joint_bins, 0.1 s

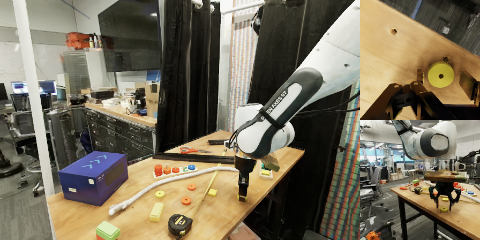R joints 1 -8 -15 -155 -3 148 -36, 396 -89 19, 0 0 -100, -43 90 0, 50. Camera 125 469 470, 71 -66 -25, -68 -73 -3

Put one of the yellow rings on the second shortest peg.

128 128 129 128 127 128 129 66
